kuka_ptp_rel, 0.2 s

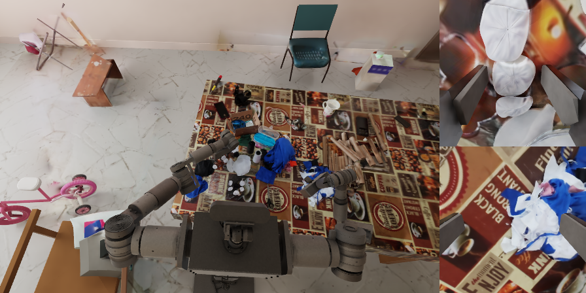R joints 126 -58 -90 -119 42 133 -20, 373 -418 130, 28 0 -96, 62 -76 18, 80. L joints -144 -114 151 -31 -32 80 -86, 599 56 13, 8 2 -100, 57 -82 3, 44. Camera -121 45 1331, 52 3 -86, 6 -100 0

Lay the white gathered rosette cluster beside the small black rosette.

L: PTP_REL {A1 0.27, A2 0.17, A3 0.00, A4 -0.50, A5 0.20, A6 0.07, A7 -0.20}
L: GRIP(22.5)
